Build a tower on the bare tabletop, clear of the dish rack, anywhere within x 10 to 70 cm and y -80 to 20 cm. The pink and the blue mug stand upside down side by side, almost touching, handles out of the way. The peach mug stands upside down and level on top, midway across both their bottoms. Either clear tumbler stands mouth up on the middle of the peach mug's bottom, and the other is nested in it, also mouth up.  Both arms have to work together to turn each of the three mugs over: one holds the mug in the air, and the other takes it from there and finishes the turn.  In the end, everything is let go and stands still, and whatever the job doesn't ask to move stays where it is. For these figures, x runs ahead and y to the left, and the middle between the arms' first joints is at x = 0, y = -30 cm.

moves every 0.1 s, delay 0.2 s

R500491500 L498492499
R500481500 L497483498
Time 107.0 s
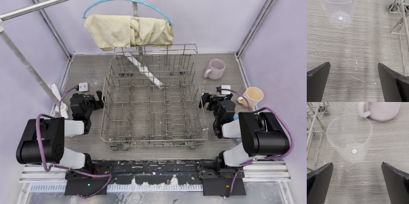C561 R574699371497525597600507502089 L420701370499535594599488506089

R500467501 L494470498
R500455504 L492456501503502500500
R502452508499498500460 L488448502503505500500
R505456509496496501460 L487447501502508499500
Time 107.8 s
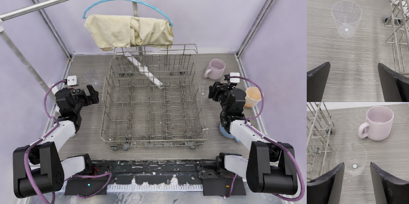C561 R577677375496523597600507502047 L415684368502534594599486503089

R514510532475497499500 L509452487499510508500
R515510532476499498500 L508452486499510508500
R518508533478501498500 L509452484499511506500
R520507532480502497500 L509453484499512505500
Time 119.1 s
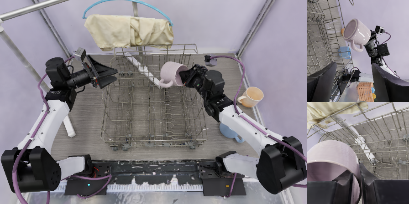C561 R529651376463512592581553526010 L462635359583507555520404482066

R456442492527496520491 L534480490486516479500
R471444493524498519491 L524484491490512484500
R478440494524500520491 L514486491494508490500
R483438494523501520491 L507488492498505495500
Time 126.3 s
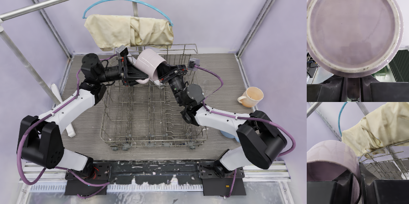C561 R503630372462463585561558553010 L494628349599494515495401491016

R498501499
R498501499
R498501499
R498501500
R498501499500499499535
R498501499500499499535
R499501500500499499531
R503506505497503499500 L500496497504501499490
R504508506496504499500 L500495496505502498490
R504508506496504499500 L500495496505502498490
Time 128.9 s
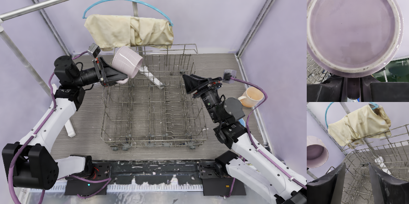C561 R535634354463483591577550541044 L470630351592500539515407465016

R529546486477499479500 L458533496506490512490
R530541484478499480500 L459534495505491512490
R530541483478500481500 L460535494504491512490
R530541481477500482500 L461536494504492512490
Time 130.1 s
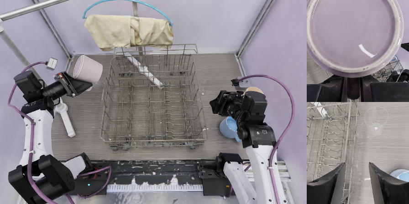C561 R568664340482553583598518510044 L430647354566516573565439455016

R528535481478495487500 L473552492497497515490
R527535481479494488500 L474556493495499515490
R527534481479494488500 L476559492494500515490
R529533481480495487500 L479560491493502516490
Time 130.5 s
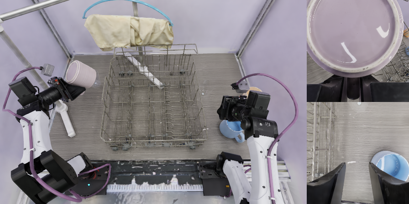C561 R577675335489571569599507509044 L420656355557524578578456456016

R530533482481496486500 L481559489493503516490
R521523486486497490500 L485559488492505516490
R513516490491498494500 L487560487491507516490
R506511492494499497500 L489562487490508516490
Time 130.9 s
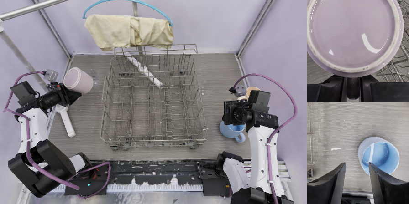C561 R585683331496583556599496512044 L411669355550537579587475457016

R503510494495500499500 L490562486489509515490
R502509494496501500500 L497549485490507509490
R501509494496501501500 L499545484490508507490
R501509495496501501500 L502541484490508505490
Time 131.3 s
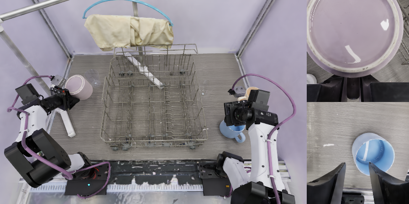C561 R587684330498584554599494514044 L404681356545549575588491453016

R500508495496501501500 L503541484489508504490
R500505497 L507536484489506500490
R500502498 L509532484490506498490
L511528484491505497490
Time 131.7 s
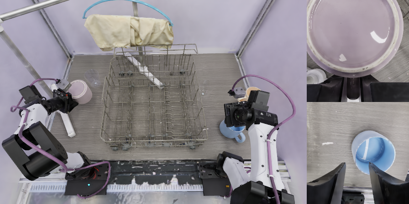C561 R587686329498585552599494514044 L400689356540557571586502450016

L512528484490505496490
L513527484490505495490
L513526484491504494490
L514526485491504494490
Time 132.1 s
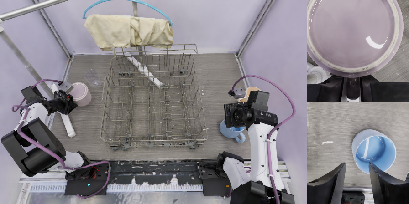C561 R587686329498586552599494513044 L397693355537563568585507447016

L514525485491504494490
L514524485491504494490
L516522485492504493490
L517518486493503492490
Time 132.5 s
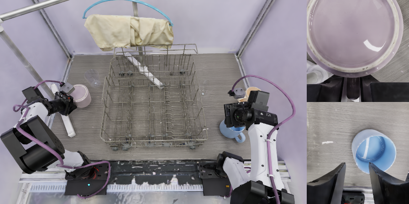C561 R587686329498586552599494513044 L396696355536565567584509446016

L519516486493503491490
L519515486493503490490
L520515486493503490490
L520515486493503490490
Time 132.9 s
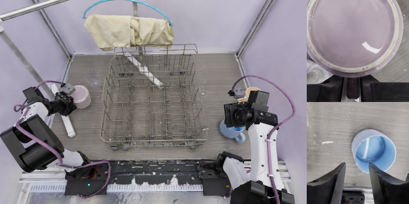C561 R587686329498586552599494513044 L395697355535566566583510446016

L519514486493502490490
L518511488494502491490
L514505492497502493490
L510500497500502495490
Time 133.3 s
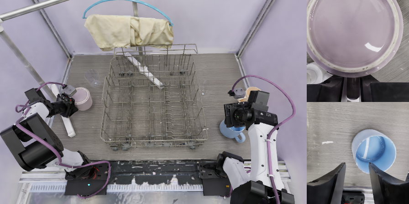C561 R587686329498586552599494513044 L397700352538568563583505445016

L506497500501501496490
L503497501
L501498501
hold
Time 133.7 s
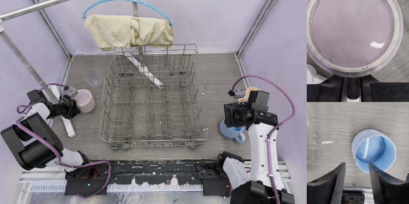C561 R587686329498586552599494513044 L400701351542567561582499443016

L498499501
L498499501
L498499501
L498499500
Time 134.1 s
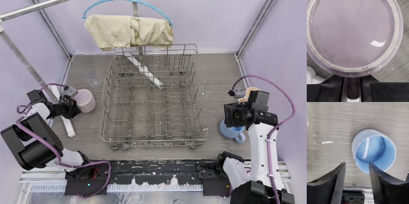C561 R587686328498586552599494513044 L400701351543567561582499443016

L498499500
hold
R498507500499499501500 L499506500502500502490
R497514500498499501500 L499513500503500503490
R496523500495498502500 L499521500503500503490
R496527502493498503500 L499525501504500503490
R498527506489498504500 L497521504502500502490
R498525507488498505500 L496517505501500501490
R498517508491498503500 L495509505
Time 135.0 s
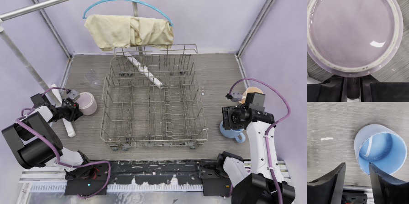C561 R586693326495590544599499514044 L401707349543567561582499443016

R498512508493498503500 L496506504
R499505509496498501500 L497504503501500501490
R500506509496499502500 L498504503
R500504510497499501500 L499506501
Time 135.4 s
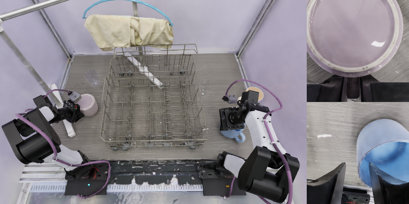C561 R586703325489596527599508513044 L401710350543567561582498443016

R500502511498499501500 L498504501
R500501510498499501500 L498502501
R500501510498499501500 L499502501
R500501509498499501500 L499502501
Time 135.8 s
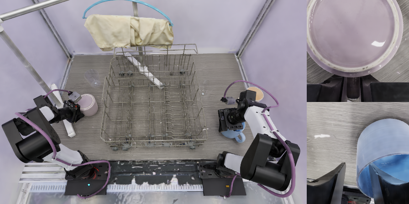C561 R585706325487597520599511513044 L401711350544567560582498443016

R500498510 L499502501
R500496510 L499502500
R500494511503499499500 L500502500
R500493511503498499500 L500502499
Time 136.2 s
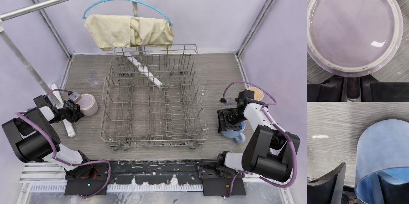C561 R585708324485598515598513512044 L401711350543567561582498443016

R500493510503499499500
R500493510503499499500
R500494508
R500497504
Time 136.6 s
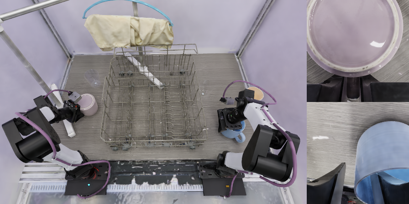C561 R585708325485598516598513513044 L401711350543566561582499443016

R500499502
hold
hold
R500500500500500500460 L500501499499500500539
